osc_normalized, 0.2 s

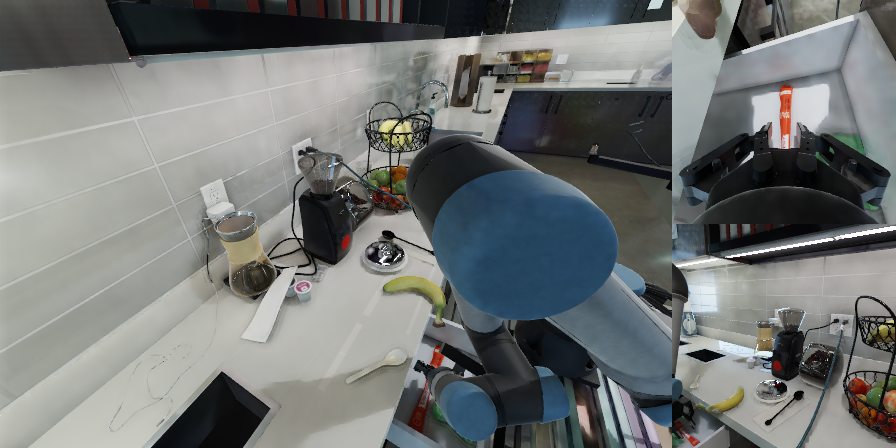R 217 106 -116, 19 -58 -79, -96 6 -27, 39. Camera 228 529 607, 43 -72 -55, -88 -47 -7

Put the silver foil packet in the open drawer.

[-0.068, 0.059, 0.244, 0.023, 0.056, -0.001, 0.08]
